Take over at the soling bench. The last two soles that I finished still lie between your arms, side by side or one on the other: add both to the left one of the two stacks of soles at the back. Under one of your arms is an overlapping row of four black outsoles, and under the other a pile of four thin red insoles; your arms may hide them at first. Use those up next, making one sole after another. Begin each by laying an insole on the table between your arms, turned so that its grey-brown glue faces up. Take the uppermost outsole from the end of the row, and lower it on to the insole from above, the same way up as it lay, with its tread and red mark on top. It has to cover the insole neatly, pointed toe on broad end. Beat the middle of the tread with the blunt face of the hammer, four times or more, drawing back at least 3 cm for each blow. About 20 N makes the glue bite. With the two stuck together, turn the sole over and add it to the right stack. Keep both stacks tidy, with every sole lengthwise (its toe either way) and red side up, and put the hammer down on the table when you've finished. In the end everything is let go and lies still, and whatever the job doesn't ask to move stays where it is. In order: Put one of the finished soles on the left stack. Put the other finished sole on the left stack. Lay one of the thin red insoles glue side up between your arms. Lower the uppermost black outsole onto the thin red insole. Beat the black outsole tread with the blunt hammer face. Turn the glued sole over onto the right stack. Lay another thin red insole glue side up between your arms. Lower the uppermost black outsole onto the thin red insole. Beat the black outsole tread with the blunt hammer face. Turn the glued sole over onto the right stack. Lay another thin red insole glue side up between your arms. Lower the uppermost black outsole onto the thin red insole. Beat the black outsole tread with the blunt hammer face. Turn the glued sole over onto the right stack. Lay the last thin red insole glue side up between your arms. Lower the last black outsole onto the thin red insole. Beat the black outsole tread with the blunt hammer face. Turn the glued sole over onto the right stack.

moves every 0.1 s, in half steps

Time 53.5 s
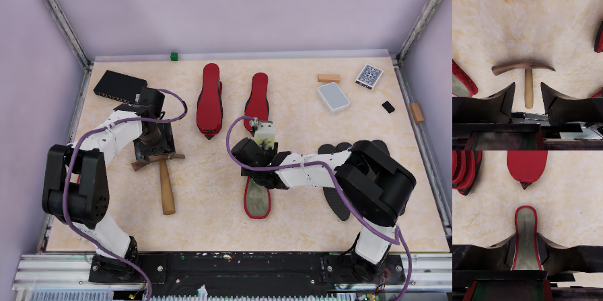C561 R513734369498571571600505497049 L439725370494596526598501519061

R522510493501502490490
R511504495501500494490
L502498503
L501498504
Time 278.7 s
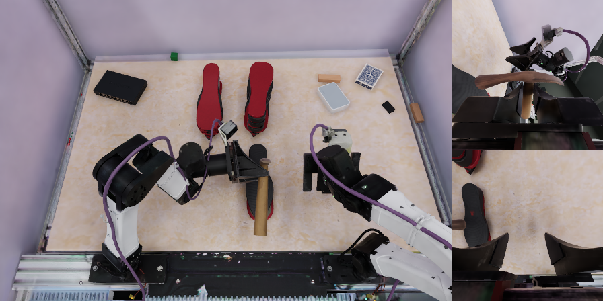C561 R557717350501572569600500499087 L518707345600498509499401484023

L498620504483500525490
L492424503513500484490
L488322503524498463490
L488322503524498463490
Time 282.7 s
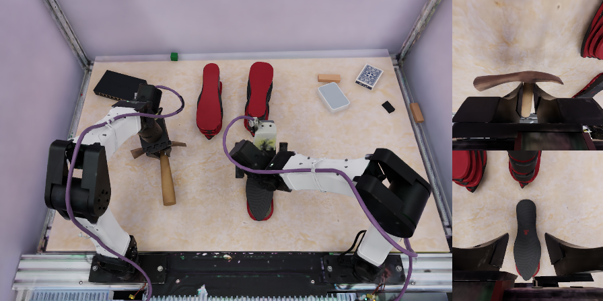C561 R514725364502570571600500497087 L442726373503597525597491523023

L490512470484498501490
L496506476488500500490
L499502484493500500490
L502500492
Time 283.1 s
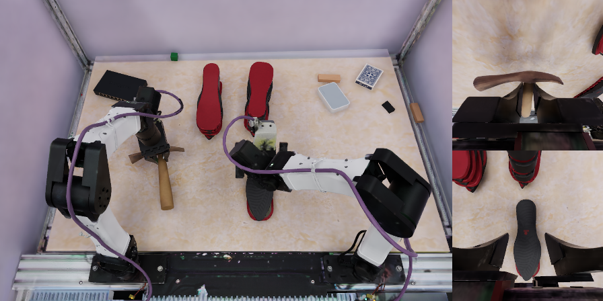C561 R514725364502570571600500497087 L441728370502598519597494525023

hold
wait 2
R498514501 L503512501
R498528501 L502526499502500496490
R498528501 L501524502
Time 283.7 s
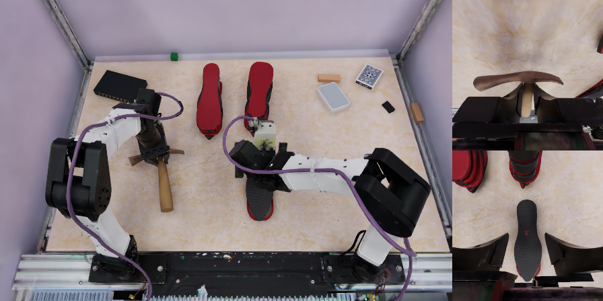C561 R514726364502570572600501497087 L440730368502598517597494525023

R502536499 L503526508504498495490
R500532500 L504522517507498496490
R498532501 L505524518508498495490
R498530501 L504524514506498494490
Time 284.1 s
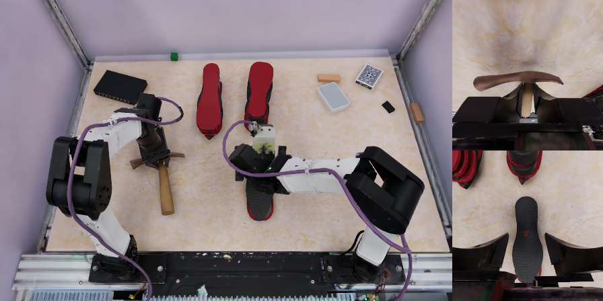C561 R514730364502570571600500497087 L440733367502598518597493525023

R497526499 L503520512506498494490
R498522501 L503518515506498494490
R498522501 L503518515507498496490
R500522500 L504516514507498496490
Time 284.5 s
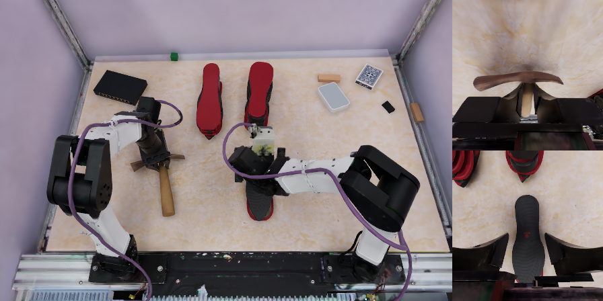C561 R513732364502570572600501497087 L440736367503598518596492526023

R502520499 L504512514505498497490
R502516499 L504508514505498497490
R502512499 L504506514505498497490
R503512498 L504504514505498497490
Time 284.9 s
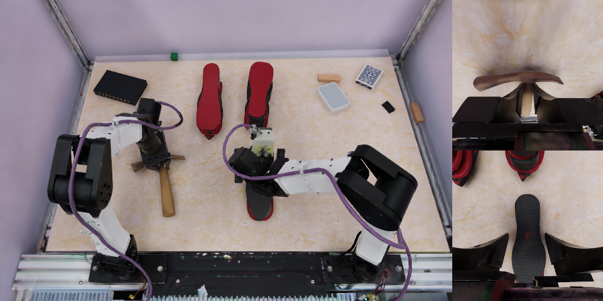C561 R513733365501570572600501497087 L440737368503598518596492525023

R503512498 L505502511504498495490
R505512497 L505502511
R503510498 L504502509
R502506499 L504502509
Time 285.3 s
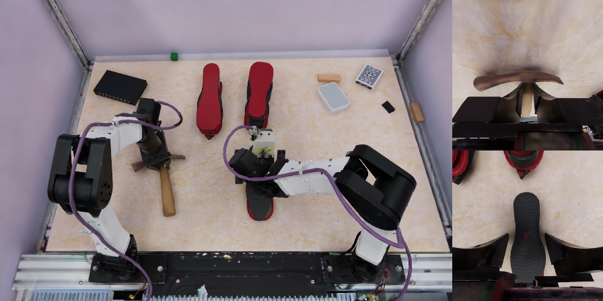C561 R514735364502570572600501497087 L440737368504598519596491526023

L503502508
L503500508
L502500506
L501500504
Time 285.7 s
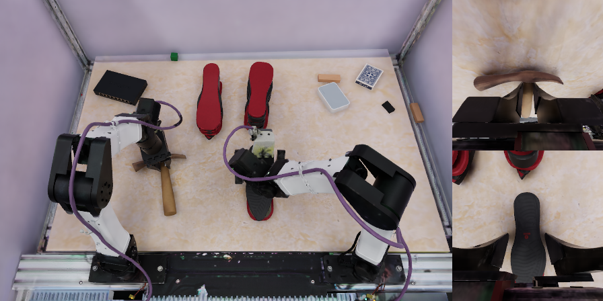C561 R514735364501570572600501497087 L441737369505598519596490526023

hold
hold
hold
hold
hold
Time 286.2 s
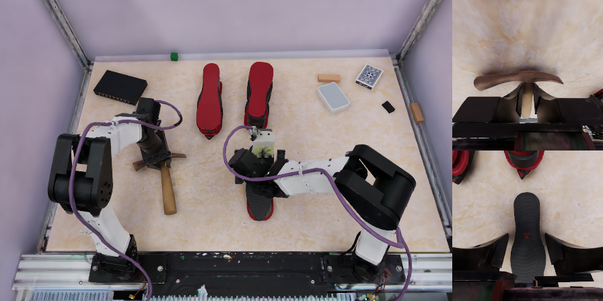C561 R514735364501570572600501497087 L441737369505598520596489526023

R500500500500498500460 L499500498498500501530
R500500500500498500460 L499500498498500501530
R500500500500500500460 L499500498498500501527
R499498498500500500467
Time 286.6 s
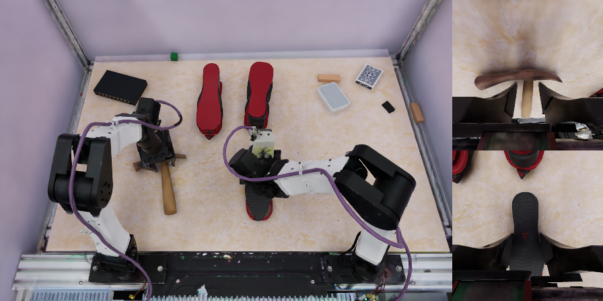C561 R514735364502570572600500498064 L441737369505598521596489526051

R499498498500500500467
R499498498500500500467
hold
R499486498
R499474498
R500440500
R500406500
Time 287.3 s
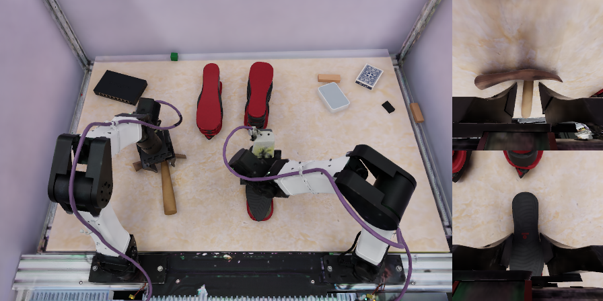C561 R515734364503571571600498498064 L441737369505598520596489526051

R497374502503498501490
R491354508509494503490
R493368504522482497490 L501488502
R502396499532472486490 L501478502
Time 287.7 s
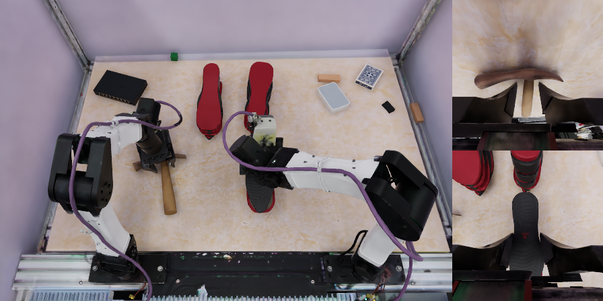C561 R514718365499568573600499502064 L441737369505598519596490526051

R507422496544460476490 L501448502
R506438498555452471490 L501422502
R499438506564446470490 L503398501
R488422518571444477490 L503382498505502497500
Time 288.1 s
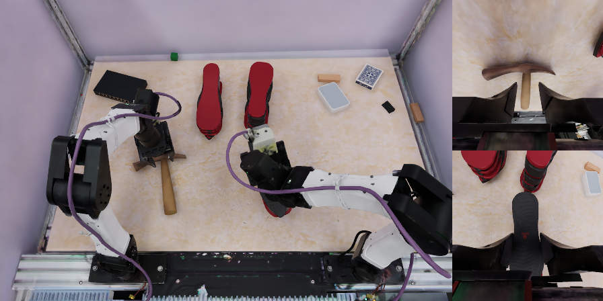C561 R518717361489556582594480526064 L441728371505598519596490526051

R478408524577444483490 L516388492505504485537
R473398525578442488490 L529402486501506473537
R468394521579440489490 L551422483502512451526
R465390516577436490490 L570432486503516436500
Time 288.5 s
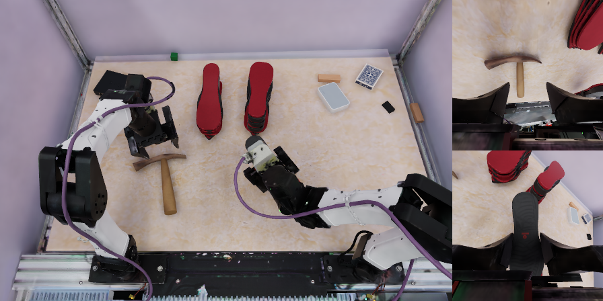C561 R519714361471537588579457544064 L444715371516596521594478526087

R462388511578434492490 L587436491506522422500
R467386512578434492490 L599432498511524414500
R468382509579432494490 L604428502515526409500
R466382503579430494490 L607426507518526407500
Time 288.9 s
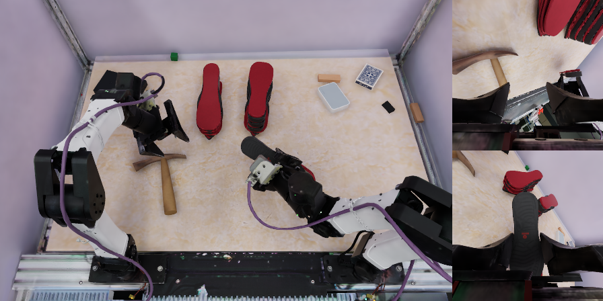C561 R519710362449520583558437551064 L455708371550584520582446520087

R463384495580428491490 L608428504520526406500
R464390488582424490490 L606434498517526405500
R464396481581422488490 L603436497515526402500
R465404475581422485490 L602432498514526400500
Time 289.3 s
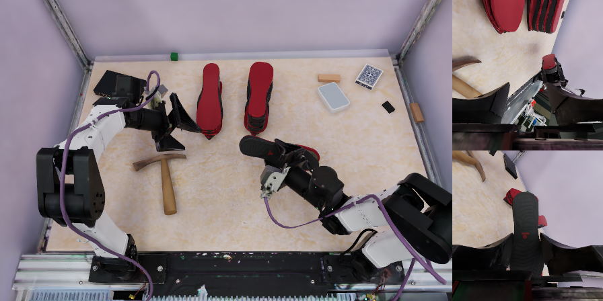C561 R518703364427507568536419547064 L468702373580556520555417511087

R465406468582420483490 L602430498515526402500
R465408461582418483490 L598424496516528404500
R468412459582418480490 L593422482519528416500
R468412461582418480490 L589422471519526423500
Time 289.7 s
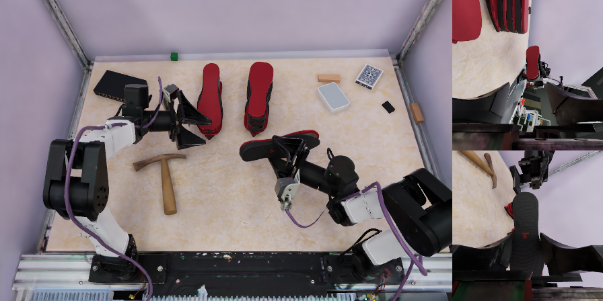C561 R518698362410501543514406531064 L479697376595525519524403508087

R448416464577424483490 L583434448517524439500
R430436466567432482490 L582444425516522451500
R412460467545450488490 L572452417515522461500
R403478475528468491490 L559456419515518471500
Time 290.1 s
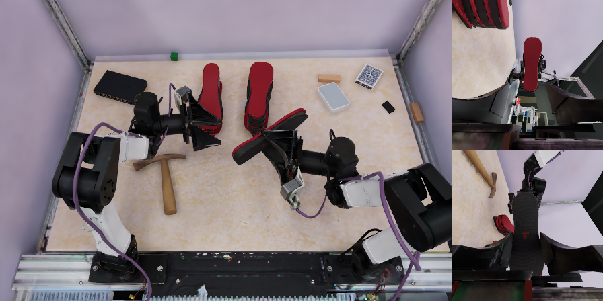C561 R512690361402499520503400507064 L487695373598509515509401507087

R424484478517480496490 L536460441516512480500
R454482492512490500490 L513470468514506489500
R485476507511500502490 L504482481513502494500
R493472514510502505490 L501492483509502496500
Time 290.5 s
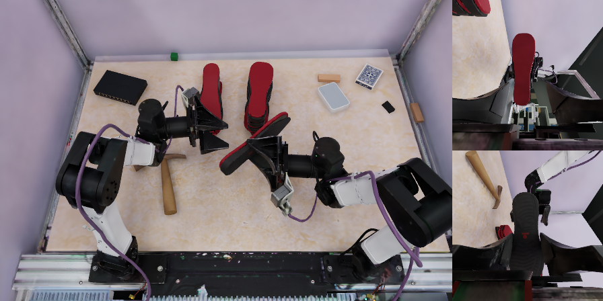C561 R503692356401502510499400505064 L492690367599502510501400503087

R493470512510500505490 L501496483508502497500
R492470510510500505490 L501496483506502498500
R493470507510500505490 L502496484506502498500
R495478503508500505490 L501494490
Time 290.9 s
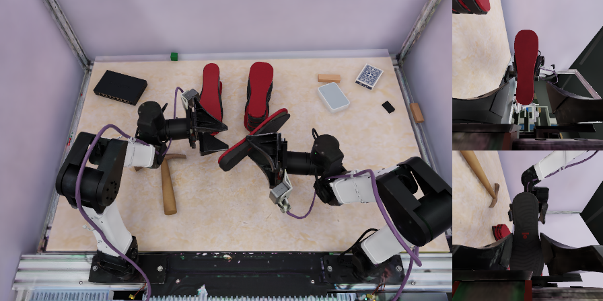C561 R502690357401501510500400503064 L492691367599501510501400502087

R497486499 L500492493
R499490498 L499492496
R499490498 L501494497
R500492500 L501496497
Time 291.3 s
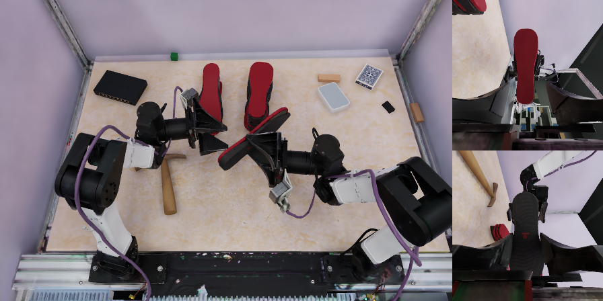C561 R502689358401500511501400501064 L492690366600500510500400499087

R500494500
hold
hold
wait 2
L513504487
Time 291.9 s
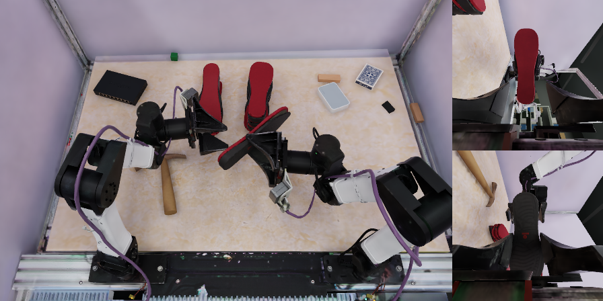C561 R502688358401499511501400500064 L492690366600500510500400499087

L522504476
L521504477
L521502481503498498500
L518500488503496498500
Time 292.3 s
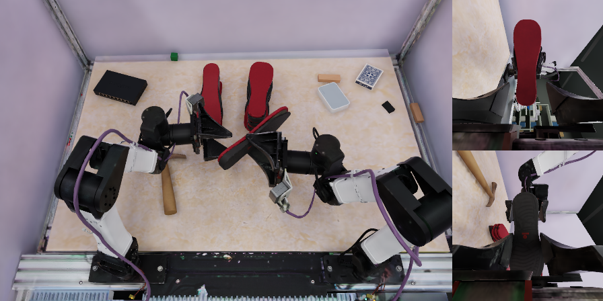C561 R502688358401499511501400500064 L495690361600500508500400500087

L518502488505494497500
L518500488503496498500
L513496491505496497500
L511494495505496497500
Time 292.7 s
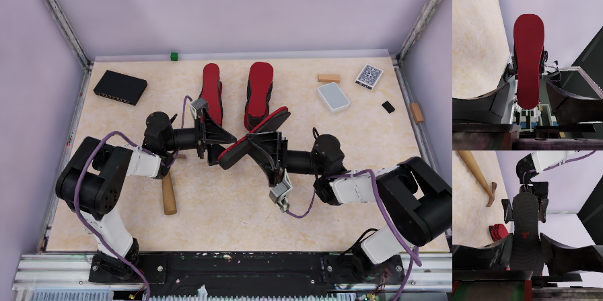C561 R502688358401499511501400500064 L498691358600500508500400500087

L511494495505496497500
L511496495
L509496496
L508494497
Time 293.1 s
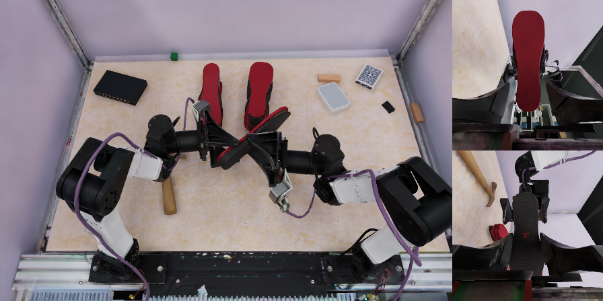C561 R502688358401499511501400500064 L499691357600499508500400499087

L506494501
L502494503
L501496504
L501498504
L501498504
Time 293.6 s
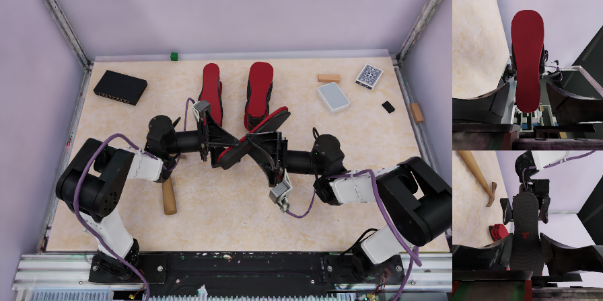C561 R502688358401499511501400500064 L500691356600499508499400498087

L501498504
hold
hold
hold
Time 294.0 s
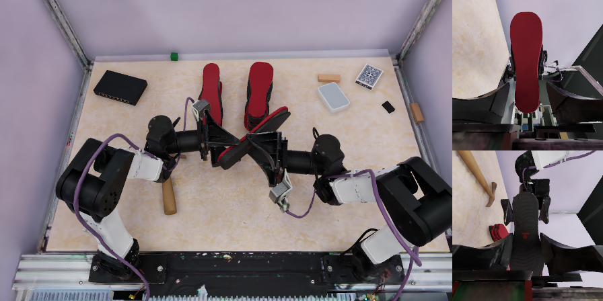C561 R502688358401499511501400500064 L500691357600498509499400497087

hold
hold
L500502500498500501460
L500502500498500501460
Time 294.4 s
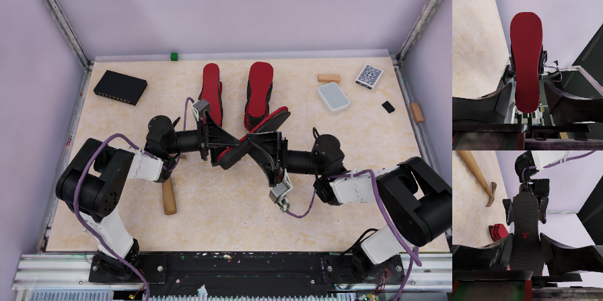C561 R502688358401499511501400500064 L500690357600498509499400497066

L500502500498500501460
L500502500498500501476
L500502500498500501477
L500502500498500501478
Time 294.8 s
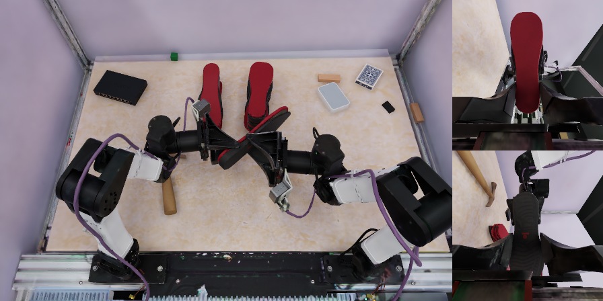C561 R502688358401499511501400500064 L500691357600498509499400497054

hold
R500502500499500498525
R500502500499500498525
R500502500499500498523
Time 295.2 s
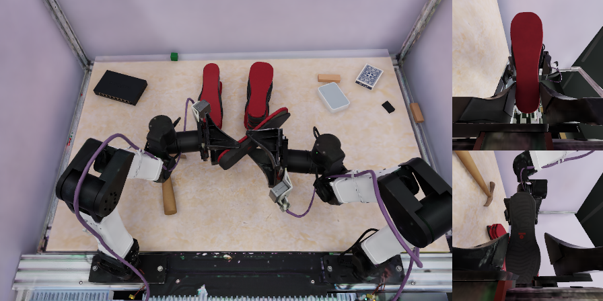C561 R502687358401498511502400499086 L500691357600499509500400499054

R502510499
R502514499 L500496500
R502514499 L500496500
R502514499 L500494500
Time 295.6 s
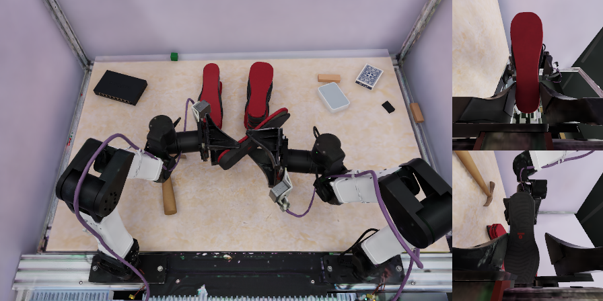C561 R502687358401498511502400499087 L500691357600500509500400500054

R508512490 L498494504
R514510481 L494494506
R533510459 L489492519506498501490
R548514442494502499500 L484492530507498503490
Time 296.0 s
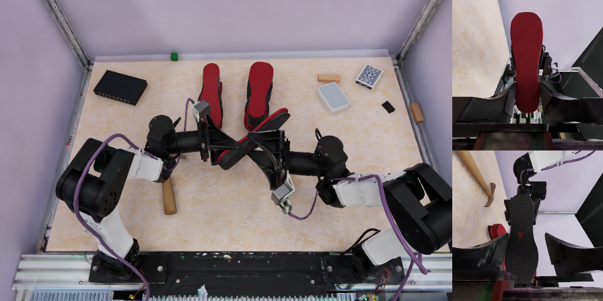C561 R504687355401498511501400499087 L500692357600500509500400500054

R553514446482510505500 L493486548515494519490
R555512467468520509500 L500478567523488535490
R548518493449530514500 L515464581534484552490
R545520514437540520500 L521466587536478567490
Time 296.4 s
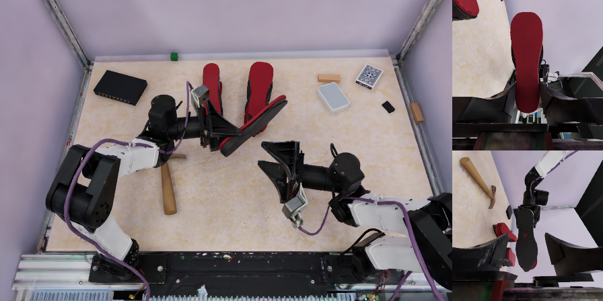C561 R511685348402495519507401507087 L501686367598512517514402489054

R544524527427546524500 L524492585532474579490
R543530529420550524500 L524522577525472586490
R543534529418550525500 L521540572523472590490
R546536530417552526500 L515550578524470592490
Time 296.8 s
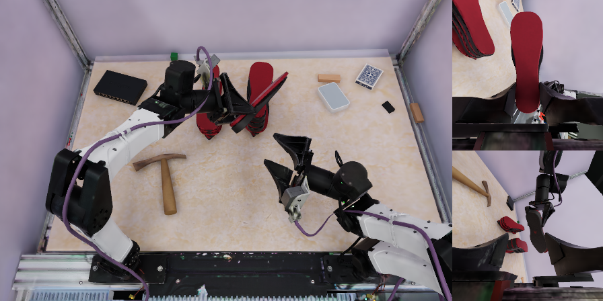C561 R516682351409491541523408532087 L507681379585540534549416476054

R545548533414554522500 L511556586524468592490
R546554534412554522500 L507550588528468591490
R546546534414554522500 L506544589532468589490
R547534536418556525500 L505538592533468588490
